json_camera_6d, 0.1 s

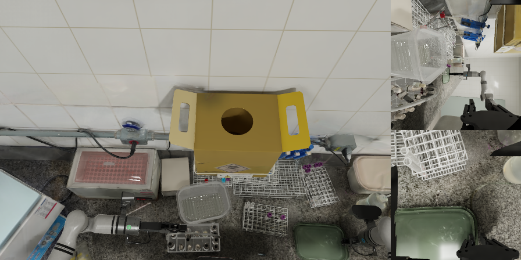R 606 454 1094, 1 48 88, 100 6 -5, 18. L -44 323 898, 99 10 13, 16 -47 -87, 29. Camera 1200, -1 -48 -88
{"right": {"position": [0.606, 0.454, 1.094], "rotation": [0.072, -0.877, 0.476, 0.997, 0.058, -0.045], "gripper": 0.018}, "left": {"position": [-0.044, 0.323, 0.898], "rotation": [0.027, -0.878, 0.478, 0.160, -0.468, -0.869], "gripper": 0.029}}

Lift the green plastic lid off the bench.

{"right": {"position": [0.607, 0.454, 1.094], "rotation": [0.074, -0.877, 0.476, 0.997, 0.059, -0.046], "gripper": 0.018}, "left": {"position": [-0.044, 0.323, 0.899], "rotation": [0.028, -0.878, 0.478, 0.161, -0.468, -0.869], "gripper": 0.030}}
